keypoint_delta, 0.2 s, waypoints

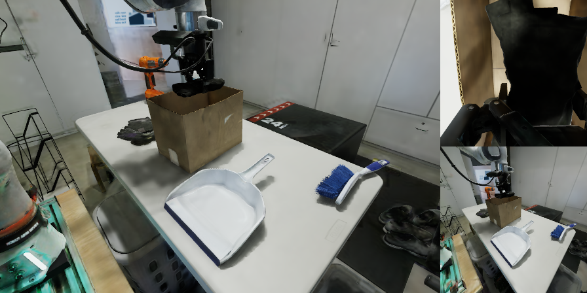R -81 225 704, 0 100 -3, -72 2 70, 68. Camera 460, -2 54 84, 100 3 0

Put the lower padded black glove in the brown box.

R501585510472501534528497478
